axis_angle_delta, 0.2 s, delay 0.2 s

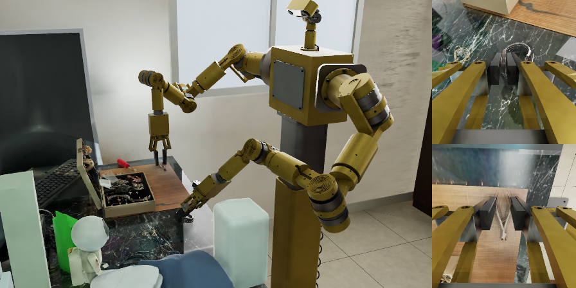R 467 -344 16, 0 1 -100, -100 -1 0, 24. L 519 179 28, 47 -47 -75, -84 -51 -21, 9. Camera 843 1413 749, -32 -88 -34, -94 34 0

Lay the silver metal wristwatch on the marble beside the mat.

right position: 0.1 -0.1 -0.1; rotation: -0.12 -0.93 -0.34 0.4; gripper: 3.8
left position: 0.0 0.1 -0.1; rotation: 1.00 0.07 -0.01 0.5; gripper: 2.2
